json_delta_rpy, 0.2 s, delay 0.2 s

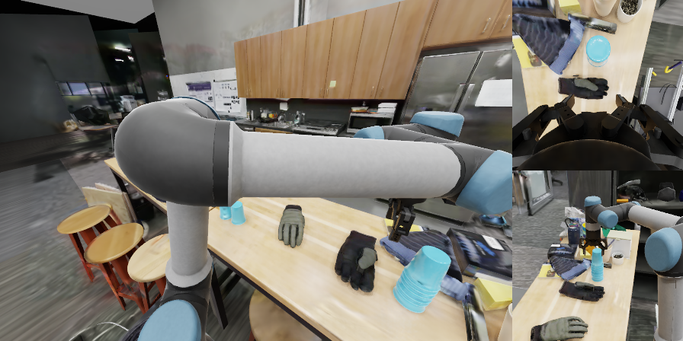R 455 -373 241, 0 0 -100, -100 0 0, 85. Camera -33 -244 607, 76 48 -44, 51 -86 -5

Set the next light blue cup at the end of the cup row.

{"arm": {"position": {"x": -0.2, "y": -8.0, "z": -9.1}, "grip": 1.00}}
